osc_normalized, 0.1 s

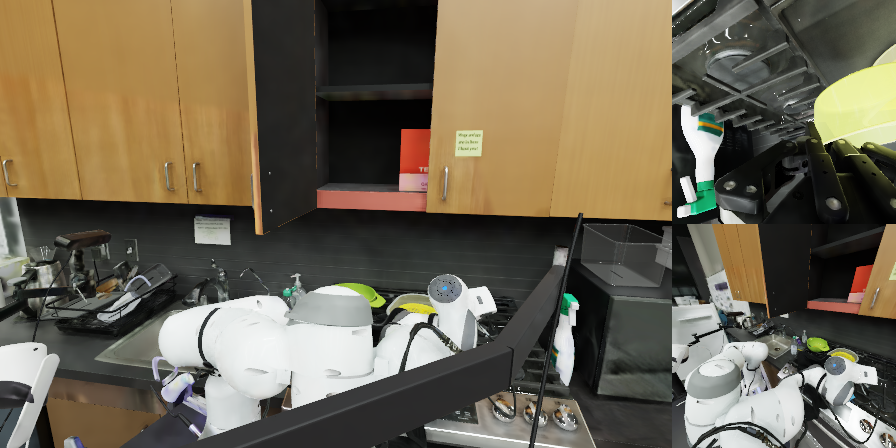R 527 -386 342, 77 -5 -64, 21 96 17, 7. Camera -487 -521 861, 85 48 -22, 49 -87 0

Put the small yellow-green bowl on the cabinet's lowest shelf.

[0.001, 0.033, 0.055, 0.010, -0.006, -0.001, 1.00]
